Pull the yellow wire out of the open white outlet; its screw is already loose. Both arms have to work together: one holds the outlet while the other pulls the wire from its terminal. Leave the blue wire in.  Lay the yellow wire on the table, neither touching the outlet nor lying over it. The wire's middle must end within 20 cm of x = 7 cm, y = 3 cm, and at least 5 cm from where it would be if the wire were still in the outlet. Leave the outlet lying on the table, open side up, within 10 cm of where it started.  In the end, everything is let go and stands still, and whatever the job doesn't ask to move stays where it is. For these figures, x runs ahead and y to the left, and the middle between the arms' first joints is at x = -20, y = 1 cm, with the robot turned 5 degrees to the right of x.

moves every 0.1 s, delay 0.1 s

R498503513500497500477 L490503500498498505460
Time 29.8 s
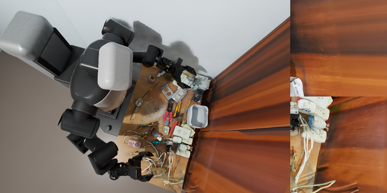C574 R520728212581559498497500400092e409718258 L588727338587526459457502410093e450720390

R495506526500494500477 L480506499495496510460
R492512545500489501481 L466508499492493516460e483497490
R489515556500486501491e459480515 L458510500490491520470e480497484
R485520566501484501500e451472513 L451512501489491523485
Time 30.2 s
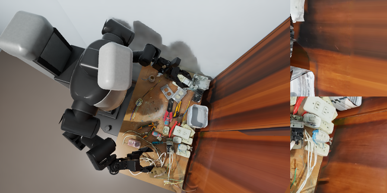C574 R517731227581558508511499401070e400714263 L575731337583541463466484407049e445719386

R480523568500483502500 L449514502488489524493
R479525570501483502500 L450517506489489525500
R478525571501483502500 L447522507488489527500
R476528570500483503500e464464479 L444526509488488529500e479488514
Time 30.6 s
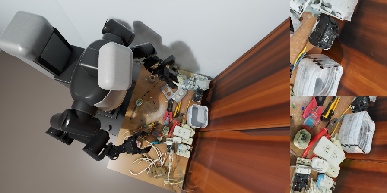C574 R510739254576559527534498406070e383702265 L555737336570561464489459409043e439717386

R476528569500483503500e471467467 L442529509488487530500e474485514
R473529570501481503500 L444530508489489529500
R473529569501482502500 L447529507488489527500
R473529566501483502500 L450529507488488526500e473478517
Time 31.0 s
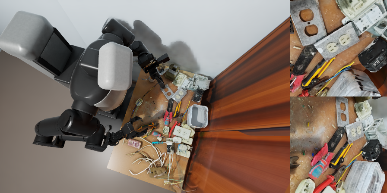C574 R501750280567561543556497417070e375693257 L532747338548578460523445420043e430711390

R473529567501482502500 L448531507489489528500e475476523
R474528562500483501500 L449530506490491526500
R476525558500485501500 L454528506490492524500
R480520545501488501500 L465522506492493519500e490481523
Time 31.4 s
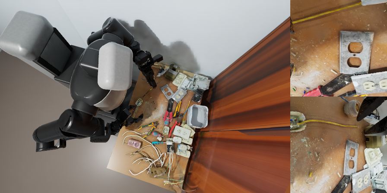C574 R491761304554562557574498433070e376692251 L513758340524584451554447435043e421703396

R485514535501491500500 L474518507495494514500e495481529
R492508518500495500500 L483510503497498507500
R497502508 L493504501
hold
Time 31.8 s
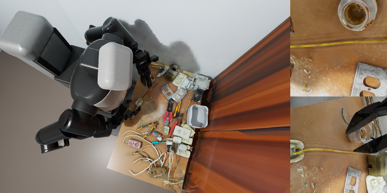C574 R488764313549562561579498439070e378694250 L506763341517584448564451441043e419699402

R499501502
R499500502
hold
hold
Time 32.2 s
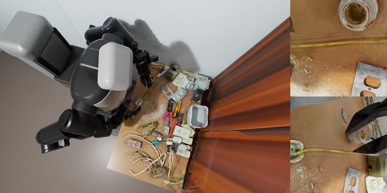C574 R487765313549562562579498439070e378695250 L506763341517584448564451441043e419699401

hold
R505509503500500500491 L499510493501499500477
R509518506500500500491 L499519486501497501477
R511522509500501500492 L499521481499496501482e502502500
R512521510 L502521482499495500493e505501508
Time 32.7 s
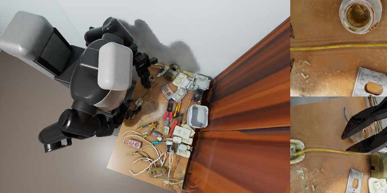C574 R490770315549562562579498439062e381698252 L507768338519584449566451443021e419700400

R509516509 L498519488
R507512506 L498513490
R504506503 L501506495e507502508
R502502501 L501502497e505500509
